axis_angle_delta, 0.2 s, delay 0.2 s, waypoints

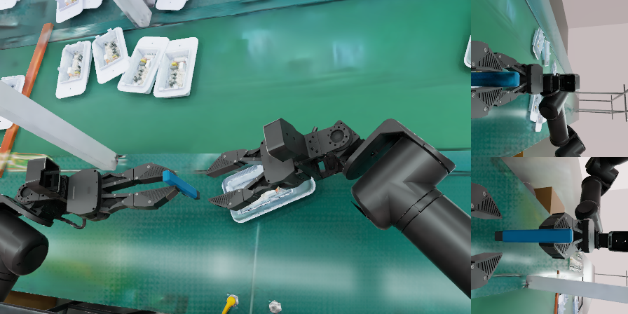R 326 59 106, -23 93 -28, 97 24 0, 47. L 312 116 173, 23 -95 -19, -97 -24 0, 20. Camera 156 -204 712, 33 33 -88, 11 -94 -32

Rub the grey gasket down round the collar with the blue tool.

right position: 0.0 0.4 0.2; rotation: 0.55 -0.29 -0.78 0.2; gripper: 4.6
left rotation: 0.41 0.16 0.90 0.2; gripper: 0.0
